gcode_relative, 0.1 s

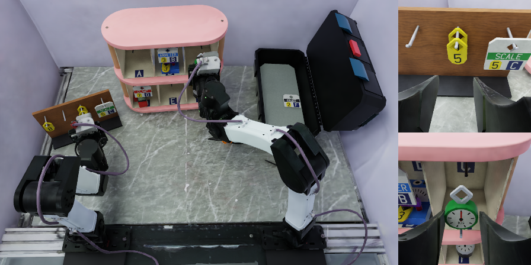R 479 -18 290, 98 9 16, 9 -100 2, 40. L 352 367 123, 91 40 -3, 40 -92 0, 41. Camera -185 13 961, 52 -3 -85, -2 -100 2

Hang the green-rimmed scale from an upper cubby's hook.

T1 G91 G1 X0.0 Y0.2 Z0.3 A0.0 B0.0 C0.0 S0.0
T2 G91 G1 X0.0 Y0.0 Z0.0 A0.0 B0.0 C0.0 S41.6
